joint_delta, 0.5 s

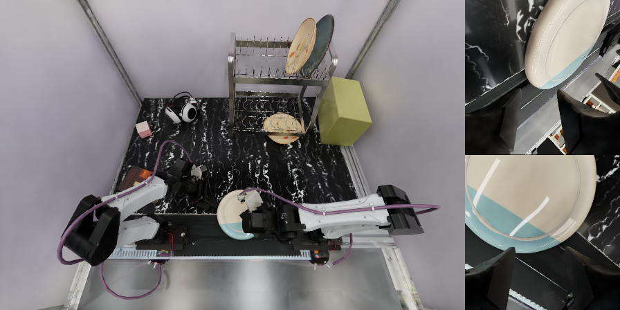R joints 90 69 41 -43 24 46, 46 -75 82, 42 30 -86, 64 -77 4, 59. L joints -28 69 26 -27 38 -35, 112 113 62, -4 -67 -74, 3 -74 67, 44. Camera -119 10 853, 51 1 -86, 0 -100 -1

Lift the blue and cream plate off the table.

R271372421576232046501 L428539428635516397501
